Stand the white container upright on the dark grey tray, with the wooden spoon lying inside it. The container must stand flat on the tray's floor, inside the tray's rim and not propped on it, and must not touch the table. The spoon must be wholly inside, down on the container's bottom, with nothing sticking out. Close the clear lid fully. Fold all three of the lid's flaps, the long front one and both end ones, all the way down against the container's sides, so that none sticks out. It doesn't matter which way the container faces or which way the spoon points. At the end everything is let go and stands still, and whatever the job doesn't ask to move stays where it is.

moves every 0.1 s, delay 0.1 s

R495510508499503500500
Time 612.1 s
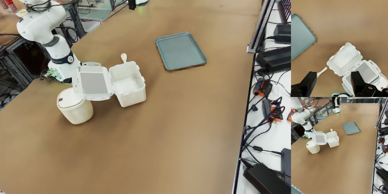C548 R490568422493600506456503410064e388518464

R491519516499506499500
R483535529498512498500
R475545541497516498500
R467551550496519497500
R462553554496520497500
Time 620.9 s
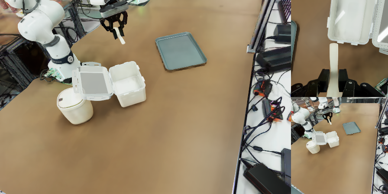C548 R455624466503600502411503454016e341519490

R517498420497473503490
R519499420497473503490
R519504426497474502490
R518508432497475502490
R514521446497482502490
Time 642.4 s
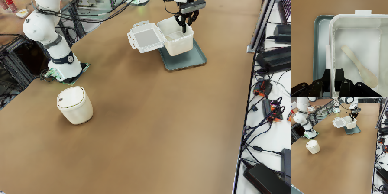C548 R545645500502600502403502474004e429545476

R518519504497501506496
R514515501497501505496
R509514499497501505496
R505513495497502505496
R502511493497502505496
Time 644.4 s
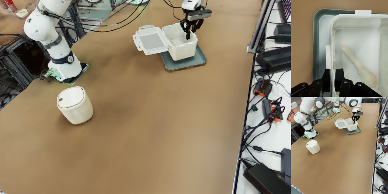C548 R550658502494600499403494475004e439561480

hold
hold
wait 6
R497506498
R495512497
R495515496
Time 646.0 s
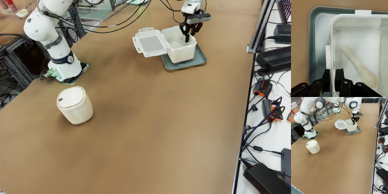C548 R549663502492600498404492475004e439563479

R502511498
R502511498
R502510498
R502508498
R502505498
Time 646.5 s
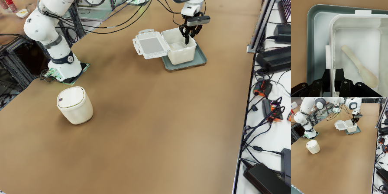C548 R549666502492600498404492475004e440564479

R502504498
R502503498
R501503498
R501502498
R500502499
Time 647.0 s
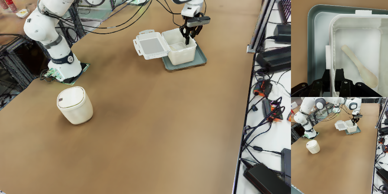C548 R549667501493600498403493475004e440564479

hold
hold
hold
hold
hold
hold
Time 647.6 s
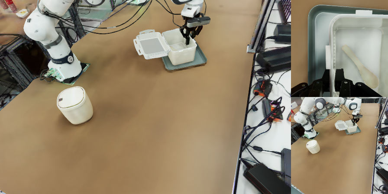C548 R550667501494600499403494475004e440564479

hold
hold
hold
R499501500500500500530
R499501500500500500530
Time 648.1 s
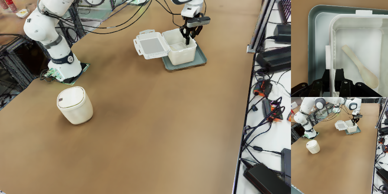C548 R550667501494600499403494475004e440563479

R499501499500500500530
R500499500500500500522
R502496501500500500512
R502494502
R502495502
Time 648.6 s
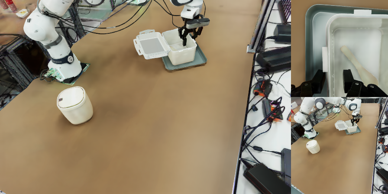C548 R549668501493600499403493475034e440563479

R502496502
R501498502
hold
hold
hold
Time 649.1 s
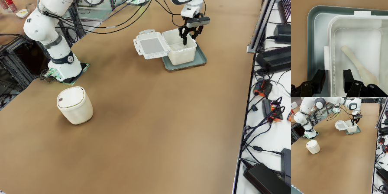C548 R549667501494600498403494475034e440563479

hold
R501502500
R501502500
R503480500
R504458501
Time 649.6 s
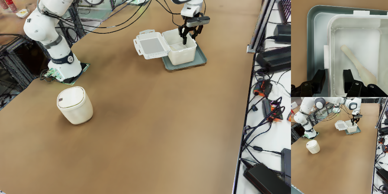C548 R549666501493600498403493475034e439562479

R505438501
R505425503
R494427501502499498500
R484436500504498496500
R470458497509496493500
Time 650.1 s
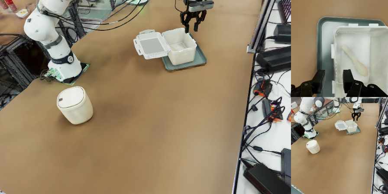C548 R551645501495600497403494476034e437558479

R466478496509496494500
R454490491512495491500
R458497492510496493500
R450499490511496491500
R443498489512495490500
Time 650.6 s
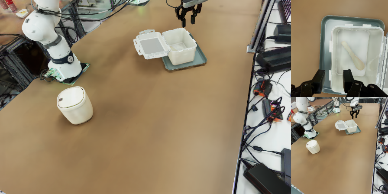C548 R545636499505600508404507472034e425541474

R445498490511495489500
R439497486511496488500
R437496484511496487500
R441496485510497487500
R440497482510497487505
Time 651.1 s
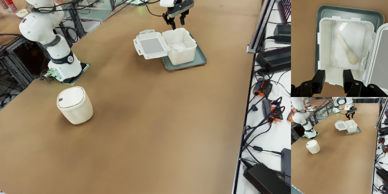C548 R531635498516595526409525468034e408527469

R439497481510497486505
R445497481508498487505
R444497478507499486500
R444496477508499486500
R448497479507499487500
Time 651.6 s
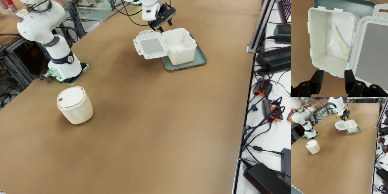C548 R515634495528585544416544468039e392518471

R446497477507499487500
R444496478509498487500
R448495479508499488500
R446494478509499487500
R446493479510499486500
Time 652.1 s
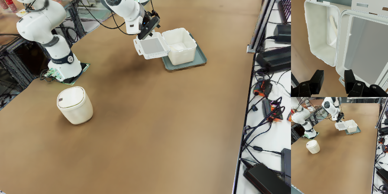C548 R499633491538573557426561471039e379515475

R450494482509499487500
R448494481510499486500
R447494482511500486500
R452494484510500487500
R451498483512500485506
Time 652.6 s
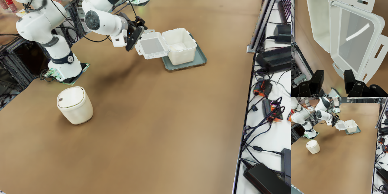C548 R483632486543558569438575477039e371514476

R452500485513500484506
R463501488511501487506
R473513489507503491500
R482522492503503496500
R487528495501502498500
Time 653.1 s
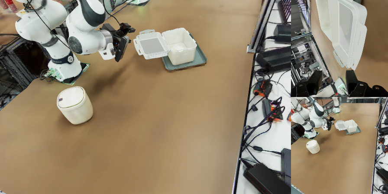C548 R470632482549541577450586486045e370514473

R491522497
R494521496501503499500
R496520494500504499500
R498518493500504499500
R499518492500504499500
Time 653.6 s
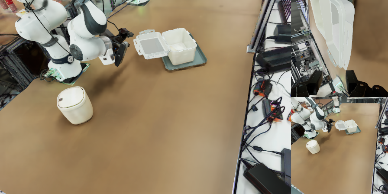C548 R467638483547540579451586486045e375514469

R500518492499505499500
R501518491499505500500
R501518491499505500500
R501517492499504500500
R501514492499504500500
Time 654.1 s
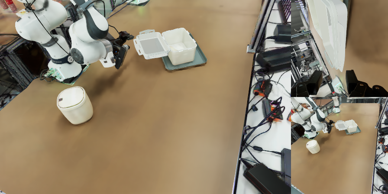C548 R466642483548539579451586487045e378515466

R501511492499504500500
R501509492499504500500
R500508492498505499500
R500508492498505499500
R498507494499504500500
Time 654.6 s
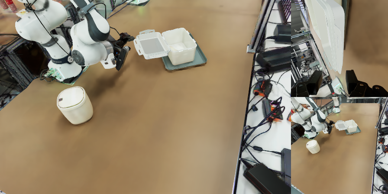C548 R467644482548539578452586487045e380515465

R496505497
R496503499
R497501500
hold
hold
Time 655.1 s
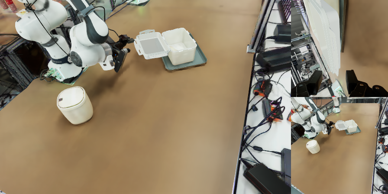C548 R467646481551539577451586488045e380516464

hold
R501498500
R501498500
R501498500
R501498500
R501498500
R501498500
R509501503
R517505506
R524509509
R528515511
R528514511
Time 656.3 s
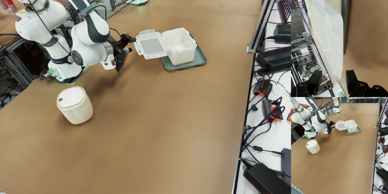C548 R470645481552539576452587488045e381516464

R527512509
R522503507500499502500
R517493505500499503500
R514482504500500506500
R512474504499501509500
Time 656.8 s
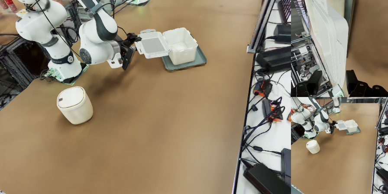C548 R477646483552540576451586487045e384517464

R513463505496502512494
R512455507493503514494
R517448509489505517488
R520445510486508518494
R526447512484509519489
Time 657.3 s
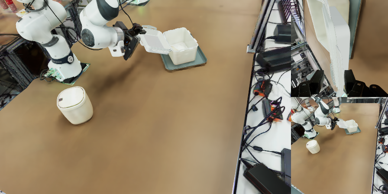C548 R484634484549551571439578486036e375514473

R530452512484509520494
R534461512484509520491
R539469510484508521500
R543477510484507521493
R547481510485507521500
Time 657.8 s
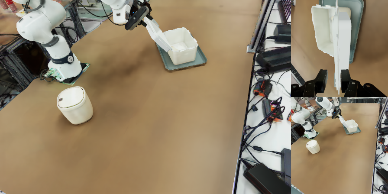C548 R494617488540576551420557479025e363514484

R539491506490505515500
R544497505491505515500
R547502503490504517500
R539504502493503515500
R545503507492503515500
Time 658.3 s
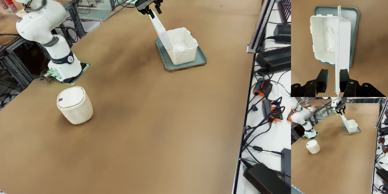C548 R506612491527590533410536476021e373514481

R548504507490503517500
R539504505492503514500
R545507509491503514500
R548512509488503514500
R540512507490503512500
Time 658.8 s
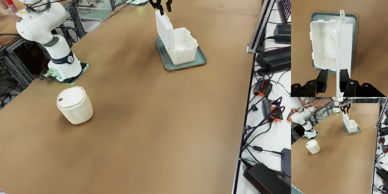C548 R517612493513597519405518474021e391518473

R545516511490503512500
R548520507489503513500
R543519503489503511500
R548524505491503510500
R548529504492503509500
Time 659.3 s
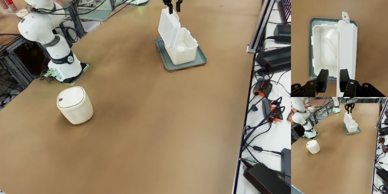C548 R529615498500600505404501473021e412529469

R541526501493503508500
R539527501495503506495
R534526499497503504495
R530524498497504503495
R523520496497504502500
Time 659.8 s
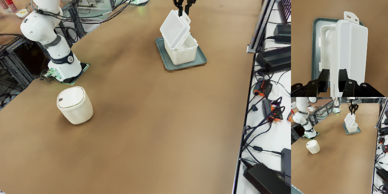C548 R540622501493600500404493473016e428544473

R520518495497503501500
R517517495497503500500
R514517494497503500500
R512517494497503500500
R512517494497503499500
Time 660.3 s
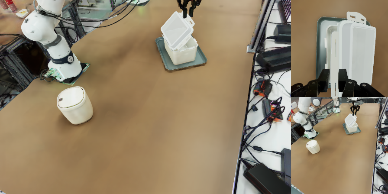C548 R546625502493600501404494474016e434551475

R513517494497502499500
R513518495497502499500
R512516494497502499500
R510515494497502499500
R509513494497502499500
